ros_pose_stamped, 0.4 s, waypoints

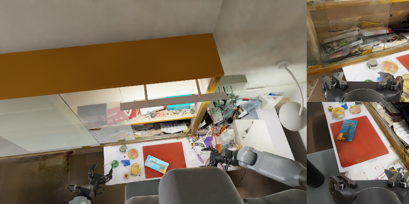R 305 -223 107, 19 56 -81, 97 -26 4, 89. L 300 321 116, 78 -25 -57, -30 -95 0, 89. Camera 33 42 1423, 44 -1 -90, -6 -100 -2
right_pose: {position: {x: 0.3051, y: -0.2234, z: 0.1074}, orientation: {x: -0.750, y: -0.584, z: -0.258, w: 0.172}}
right_gripper: {position: 0.0894}
left_pose: {position: {x: 0.3004, y: 0.3207, z: 0.1164}, orientation: {x: 0.876, y: -0.133, z: 0.459, w: 0.071}}
left_gripper: {position: 0.0894}

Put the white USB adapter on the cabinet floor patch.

right_pose: {position: {x: 0.3319, y: -0.2558, z: 0.0774}, orientation: {x: -0.633, y: -0.749, z: -0.143, w: 0.133}}
